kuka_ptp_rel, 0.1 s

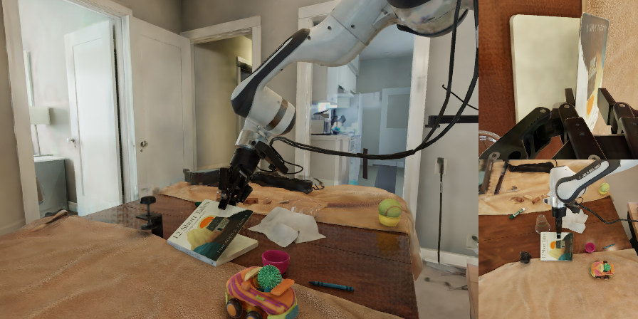R joints -22 36 14 -99 32 125 -29, 654 1 98, 3 57 -82, 3 82 57, 31. Camera 203 552 315, 59 -80 -12, -80 -59 -1

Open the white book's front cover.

PTP_REL {A1 2.86, A2 -1.94, A3 -0.52, A4 -0.59, A5 -3.42, A6 0.87, A7 4.86}
GRIP(30.4)
